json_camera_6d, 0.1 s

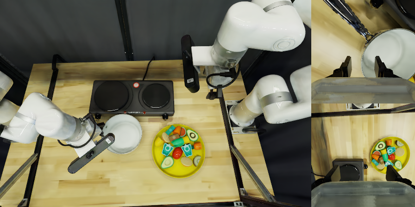R 185 -62 629, 1 39 92, 0 92 -39, 89. L -247 140 748, 11 32 94, 78 -62 12, 44. Camera 886, 1 -40 -91
{"right": {"position": [0.185, -0.062, 0.629], "rotation": [1.000, -0.004, -0.008, 0.001, 0.919, -0.394], "gripper": 0.089}, "left": {"position": [-0.247, 0.140, 0.748], "rotation": [-0.617, -0.722, 0.312, 0.779, -0.615, 0.119], "gripper": 0.044}}

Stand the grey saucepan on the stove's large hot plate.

{"right": {"position": [0.185, -0.062, 0.629], "rotation": [1.000, -0.004, -0.008, 0.001, 0.919, -0.394], "gripper": 0.089}, "left": {"position": [-0.236, 0.157, 0.754], "rotation": [-0.617, -0.722, 0.312, 0.779, -0.615, 0.118], "gripper": 0.044}}
